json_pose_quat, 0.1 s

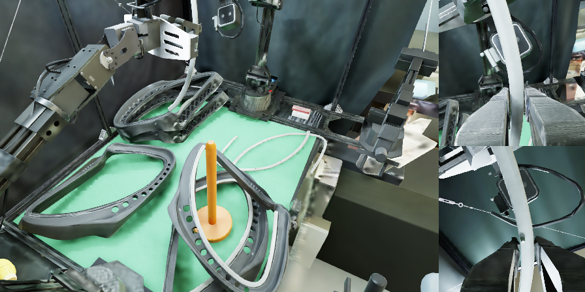R -16 32 614, -5 100 8, -93 -8 36, 11. L -29 46 524, -12 -99 -6, -99 13 -2, 11. Camera -335 523 723, 34 -65 -68, -89 -47 1
{"right": {"position": [-0.016, 0.032, 0.614], "rotation": [0.398, -0.398, 0.551, 0.616], "gripper": 0.011}, "left": {"position": [-0.029, 0.046, 0.524], "rotation": [0.509, 0.475, -0.551, 0.460], "gripper": 0.011}}

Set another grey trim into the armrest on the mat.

{"right": {"gripper": 0.050}, "left": {"position": [-0.029, 0.048, 0.525], "gripper": 0.000}}
